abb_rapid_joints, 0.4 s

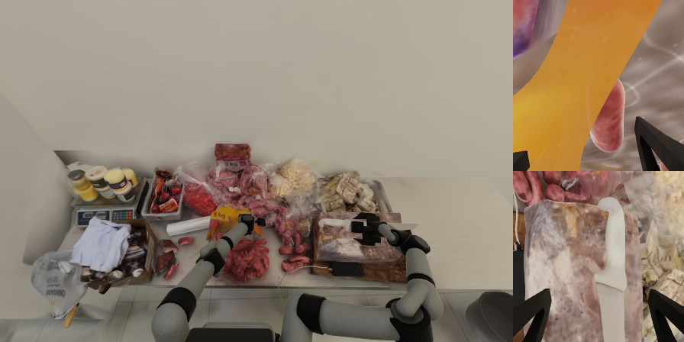R joints -8 118 -15 -93 43 -41 -51, 432 -464 322, 46 41 -78, 88 -8 48, 80. L joints -49 -13 -48 -32 -40 37 -62, 581 37 46, 13 12 -99, -99 -8 -14, 61. Camera -69 -68 1206, 69 3 -73, 2 -100 -2
T_ROB_R: MoveAbsJ [-8.0,118.4,-14.5,-92.9,42.5,-41.0,-50.5], vmax, fine, tool0;
T_ROB_R: g_MoveTo 79.8;
T_ROB_L: MoveAbsJ [-49.0,-13.3,-47.6,-31.9,-40.4,37.2,-61.9], vmax, fine, tool0;
T_ROB_L: g_MoveTo 60.7;

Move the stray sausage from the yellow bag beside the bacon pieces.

T_ROB_R: g_MoveTo 80.3;
T_ROB_L: MoveAbsJ [-46.2,-15.0,-41.5,-30.6,-48.0,36.3,-61.4], vmax, fine, tool0;
T_ROB_L: g_MoveTo 61.3;
